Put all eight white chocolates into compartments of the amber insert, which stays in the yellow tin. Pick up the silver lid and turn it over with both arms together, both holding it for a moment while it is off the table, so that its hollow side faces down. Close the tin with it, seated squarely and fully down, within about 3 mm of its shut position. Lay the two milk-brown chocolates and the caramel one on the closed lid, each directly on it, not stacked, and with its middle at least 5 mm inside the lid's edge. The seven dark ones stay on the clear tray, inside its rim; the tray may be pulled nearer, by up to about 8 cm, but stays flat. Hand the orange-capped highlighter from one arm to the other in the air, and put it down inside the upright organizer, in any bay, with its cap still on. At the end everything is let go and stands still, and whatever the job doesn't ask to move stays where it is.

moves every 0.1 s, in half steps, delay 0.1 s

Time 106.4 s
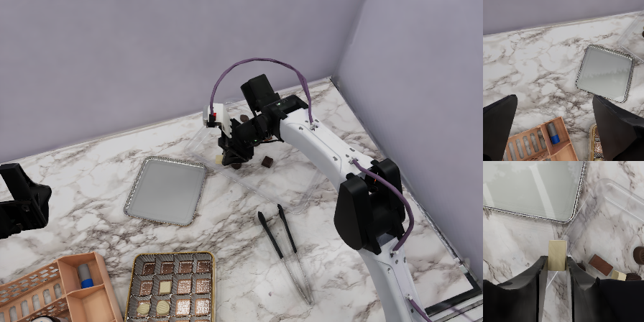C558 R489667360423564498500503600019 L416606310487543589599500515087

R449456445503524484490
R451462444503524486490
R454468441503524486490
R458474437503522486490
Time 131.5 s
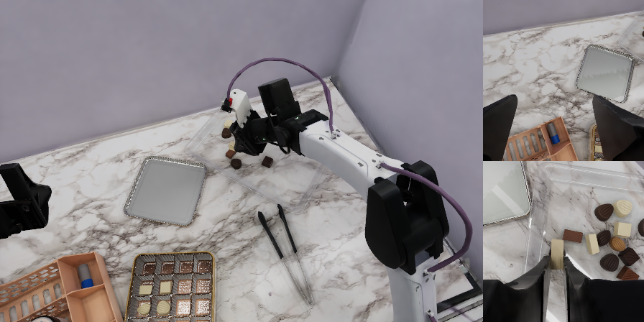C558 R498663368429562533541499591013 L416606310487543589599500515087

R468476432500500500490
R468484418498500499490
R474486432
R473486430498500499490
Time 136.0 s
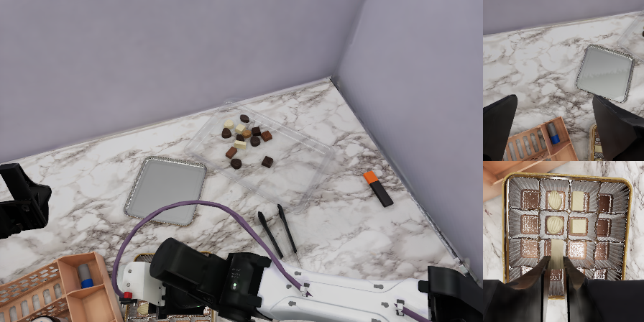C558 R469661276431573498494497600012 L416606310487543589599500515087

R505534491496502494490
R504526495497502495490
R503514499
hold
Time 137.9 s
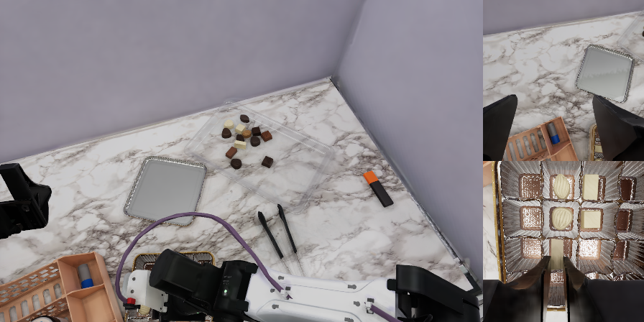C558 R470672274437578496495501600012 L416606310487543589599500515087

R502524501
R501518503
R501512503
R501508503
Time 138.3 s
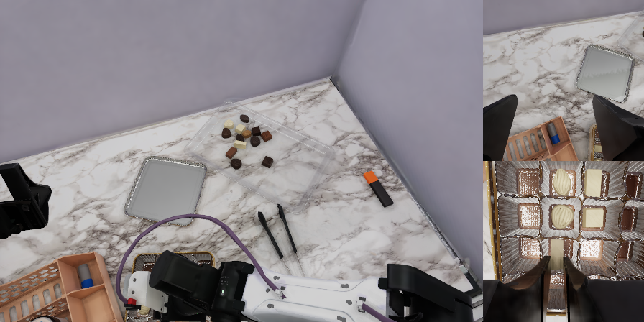C558 R470674274438579496495502600012 L416606310487543589599500515087

R501506503
R501506503
R501504503
R502506501
R502504501
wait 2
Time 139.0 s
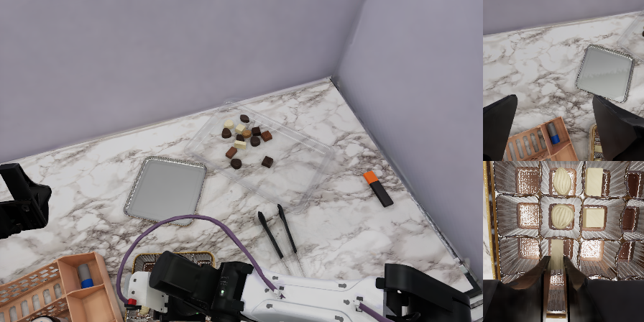C558 R470675274439579495495502600012 L416606310487543589599500515087

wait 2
R501500498501500498514
R501500498501500498505
hold
R501500503501500498495
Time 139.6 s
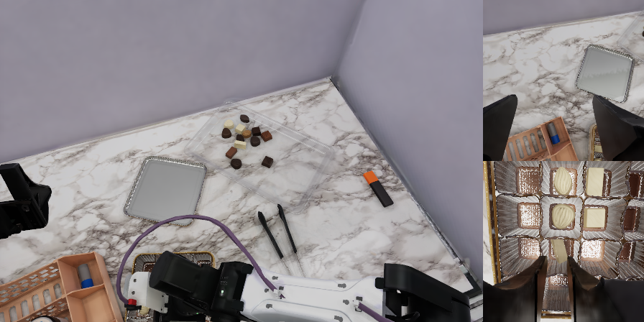C558 R470675274439579495495502600020 L416606310487543589599500515087

hold
hold
hold
hold
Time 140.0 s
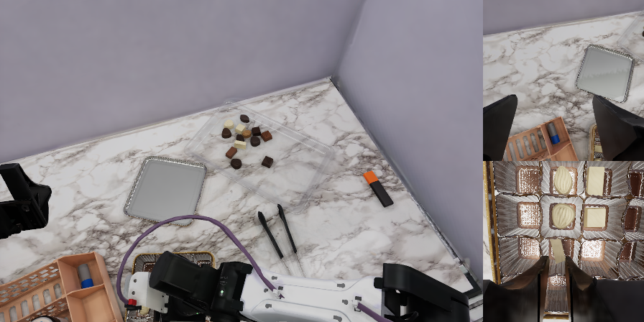C558 R470676274439579495495503600017 L416606310487543589599500515087

R499496502
R499468502502500507500
R499442502503500511500
R499412502504500518500
R500384500506500525500
R494366519507502530500
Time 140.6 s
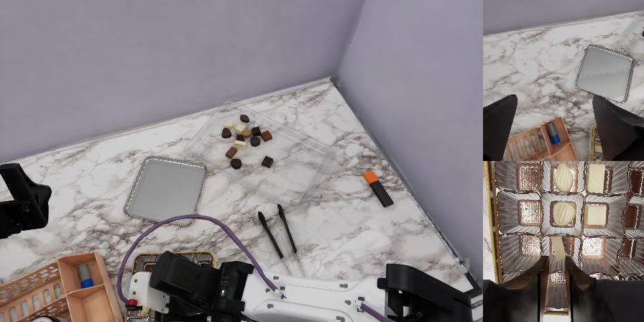C558 R471674274439579495495502600017 L416606310487543589599500515087

R490366537506504532500
R489402564505506523500
R490434587503508516500
R493454597503508511500
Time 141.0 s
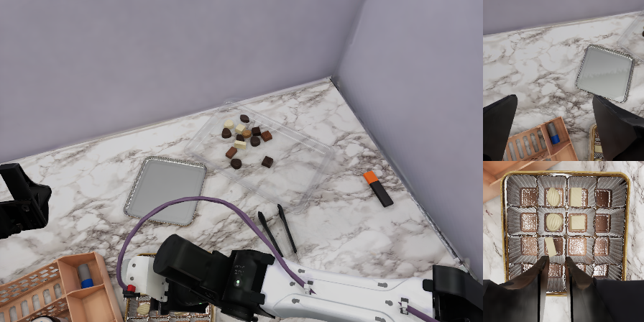C558 R470660279431572499498500600017 L416606310487543589599500515087

R492470569504504508500
R493486565501502503500
R497496566500500500500
R499494586499502502500
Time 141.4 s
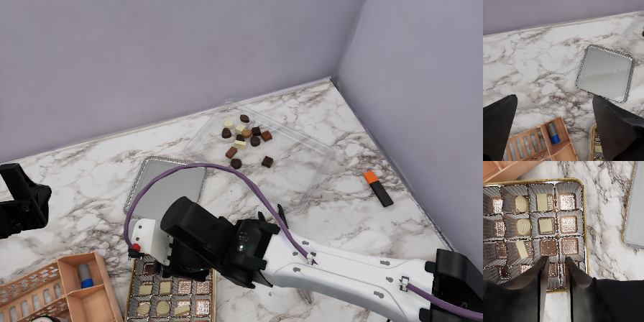C558 R469656290429570503504500600017 L416606310487543589599500515087

R500490576
R504488575503502503500
R504488569503500503500
R504488582503502503500
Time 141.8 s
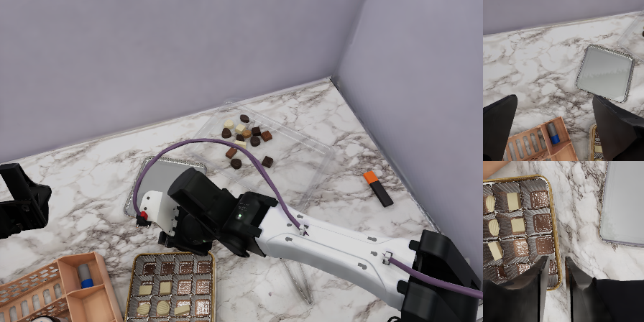C558 R470657304430571506509501600017 L416606310487543589599500515087

R504488569
R511492575501502503500
R514492572501502503500
R514492583501502504500
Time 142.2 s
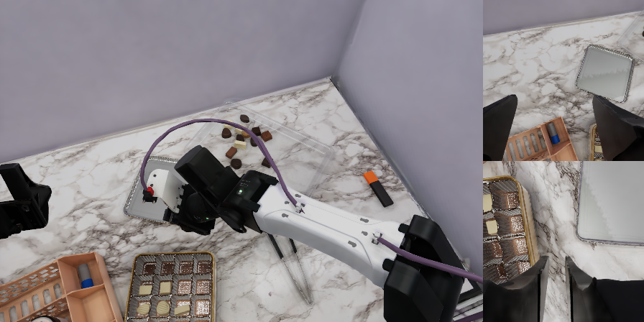C558 R472657315431572508513501599017 L416606310487543589599500515087

R513492568
R519492570503502503500
R520492568503500503500
R522492579503500505500
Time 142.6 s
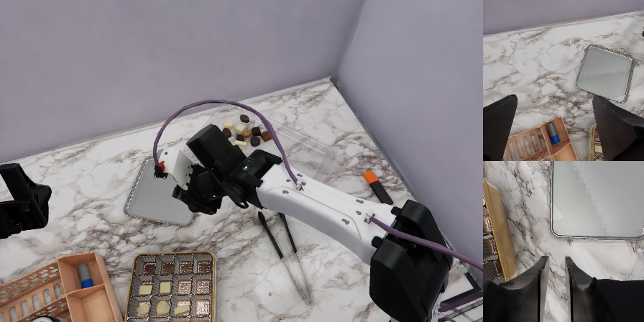C558 R475658326431572511517502599017 L416606310487543589599500515087

R518492567
R525496570503502503500
R528496566501500503500
R530494575503500503500
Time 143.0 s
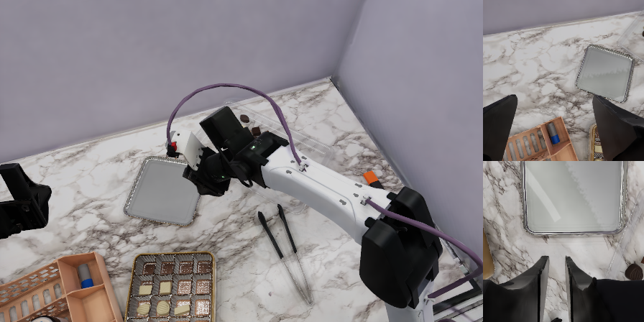C558 R478659336431572513521502598017 L416606310487543589599500515087

R525494563
R533496564503502503500
R536498563501500503500
R537498571503500505500
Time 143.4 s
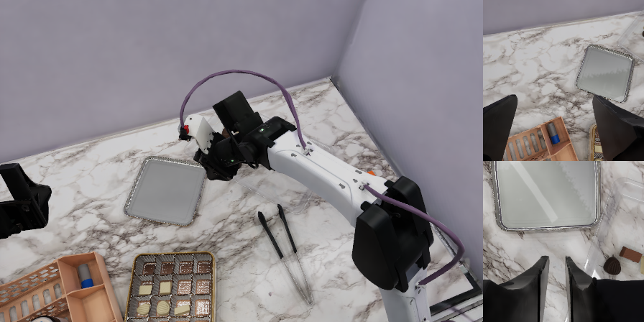C558 R484660348432572516524501597017 L416606310487543589599500515087

R530496561
R539498559503502505500
R540498558501500503500
R542496569503500505500
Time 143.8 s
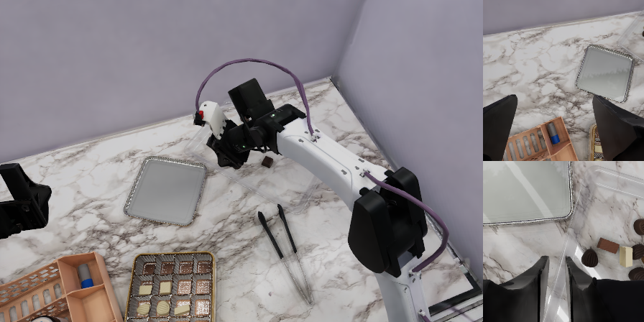C558 R490662358432571518528502596017 L416606310487543589599500515087

R535494558
R547500556501502503500
R548502552501500503500
R549498561503500503500
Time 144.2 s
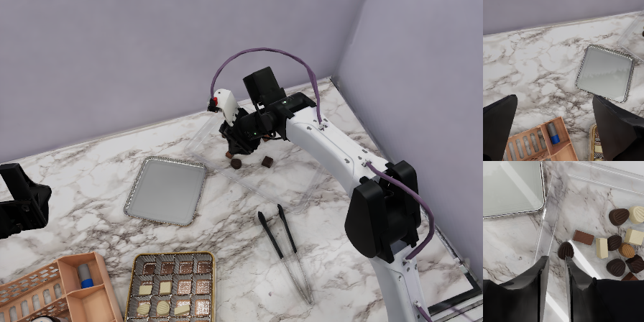C558 R496663368433571521531501595017 L416606310487543589599500515087

R540496549
R543510548499500502500
R538520538
R530524535497498503500
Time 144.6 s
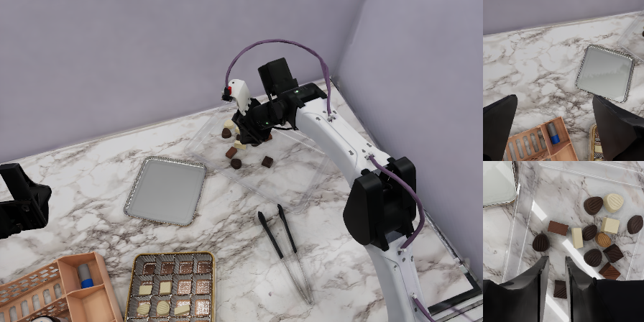C558 R504664377433571524535501594017 L416606310487543589599500515087

R530524529
R519522519
R506516513499496502500
R498514506
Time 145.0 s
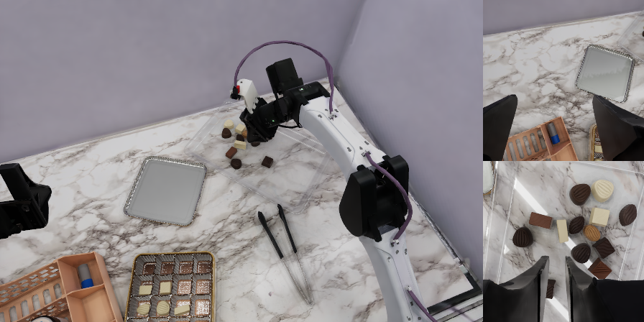C558 R508669381434572523536503593017 L416606310487543589599500515087

R492512504501494503500
R493512502501494503500
R492512504
R492512504
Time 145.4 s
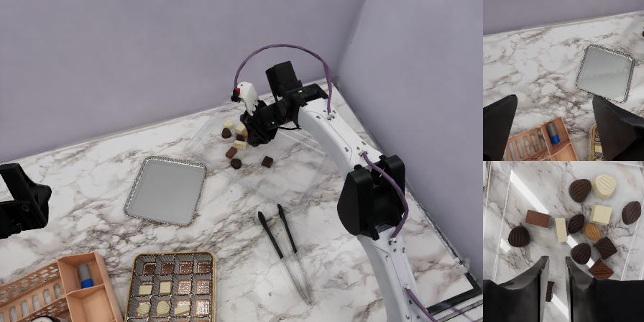C558 R508673382435573522536504593017 L416606310487543589599500515087

R492512506501496503500
R492506506503496503500
R492504506503496503500
R492496506505496504500
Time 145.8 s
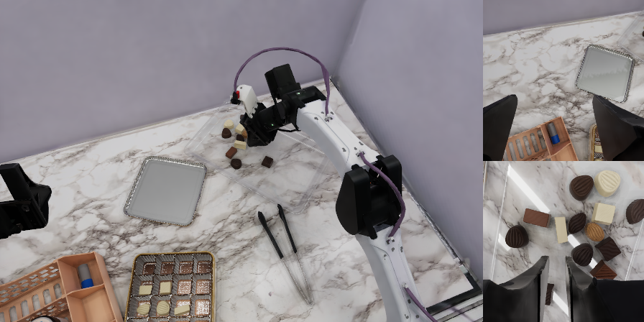C558 R508675382435573521536505593017 L416606310487543589599500515087

R492490506504496506500
R492490506504496506500
R492490506505496504500
R492492506505496504500
R494492506505496504500
